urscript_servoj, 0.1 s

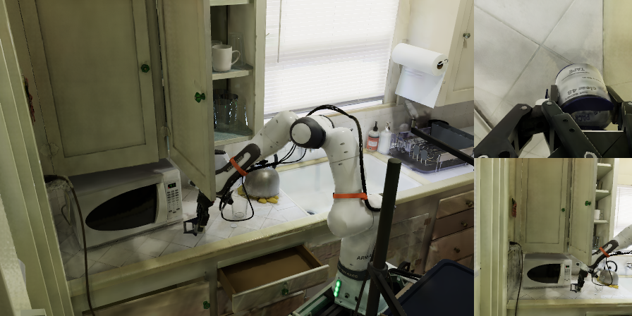R joints -11 30 30 -114 -4 150 -44, 613 224 71, 9 24 -97, -87 49 4, 50. Camera -649 1148 1142, 67 -60 -43, -67 -74 0
servoj([-0.1934, 0.5293, 0.5150, -1.9916, -0.0736, 2.6264, -0.7681])
rq_move(109)

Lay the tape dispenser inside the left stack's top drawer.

servoj([-0.1208, 0.3754, 0.4362, -2.1640, -0.0648, 2.7121, -0.4798])
rq_move(227)
